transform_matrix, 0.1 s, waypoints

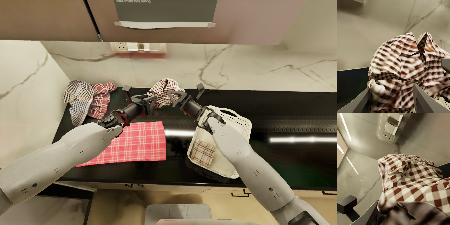R 583 48 289, 67 75 -1, 29 -27 -92, 38. L 582 138 268, 74 -65 -17, -55 -72 42, 50. Base. Head 0 60. Camera 163 61 869, 50 0 -87, -1 -100 -1
right matrix: 0.689 0.285 0.666 0.583 -0.610 -0.268 0.746 0.048 0.391 -0.920 -0.010 0.289; gripper: 0.038
left matrix: 0.397 -0.546 0.738 0.582 0.220 -0.724 -0.654 0.138 0.891 0.421 -0.167 0.268; gripper: 0.050
base: 0.000 0.000 0.000
head: 0.000 1.054

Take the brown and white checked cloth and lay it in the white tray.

right matrix: 0.690 0.284 0.666 0.582 -0.610 -0.268 0.746 0.050 0.390 -0.921 -0.011 0.290; gripper: 0.000
left matrix: 0.406 -0.542 0.736 0.571 0.220 -0.724 -0.654 0.148 0.887 0.428 -0.175 0.277; gripper: 0.051
base: 0.000 0.000 -0.001
head: 0.000 1.060
